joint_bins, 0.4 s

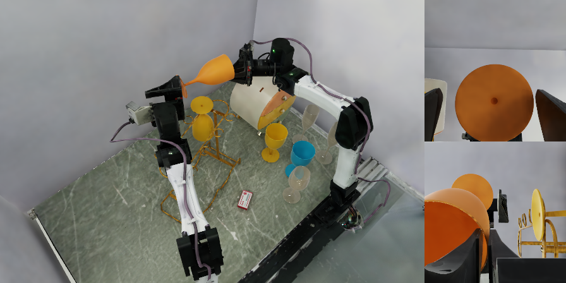R joints -2 105 95 9 -52 90, 495 -170 406, 65 76 0, -2 1 -100, 4. L joints -26 112 114 -5 5 -89, 523 11 436, 87 -50 -5, 4 -3 100, 86. Camera -65 369 1153, 43 -37 -82, -65 -76 0

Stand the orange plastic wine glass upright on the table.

126 104 126 73 99 81 0 127 129 133 121 136 165 255
